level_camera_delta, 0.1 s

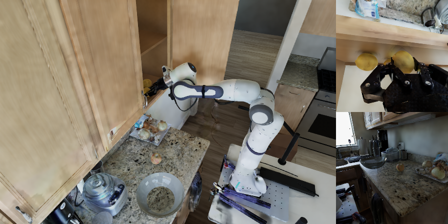R -131 726 1071, -77 61 19, -25 -1 -97, 53. Camera 1273, 0 64 77, 100 0 0

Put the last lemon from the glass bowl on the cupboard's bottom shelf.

R442508520502500503461
